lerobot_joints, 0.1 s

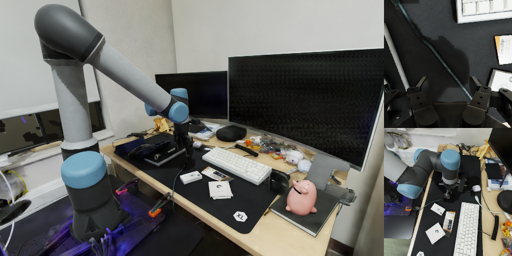R joints -205 -85 128 -133 -90 -3, 438 -59 83, 0 0 -100, -38 -92 0, 64. Camera -249 -547 506, 80 50 -34, 51 -86 -6
{"j1.pos": -205.3, "j2.pos": -84.5, "j3.pos": 128.3, "j4.pos": -133.5, "j5.pos": -90.0, "j6.pos": -2.7, "grip.pos": 75}

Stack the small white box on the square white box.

{"j1.pos": -219.3, "j2.pos": -88.9, "j3.pos": 136.4, "j4.pos": -137.2, "j5.pos": -90.0, "j6.pos": -7.8, "grip.pos": 76}
